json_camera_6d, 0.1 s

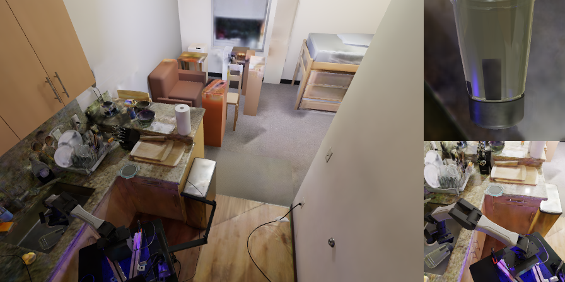R -1094 603 1598, -15 89 43, -66 -41 63, 73. Camera 1499, 0 -73 -68
{"arm": {"position": [-1.094, 0.603, 1.598], "rotation": [-0.733, 0.188, -0.654, -0.663, -0.410, 0.626], "gripper": 0.073}}

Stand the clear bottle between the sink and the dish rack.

{"arm": {"position": [-1.096, 0.603, 1.600], "rotation": [-0.736, 0.181, -0.652, -0.658, -0.416, 0.627], "gripper": 0.073}}
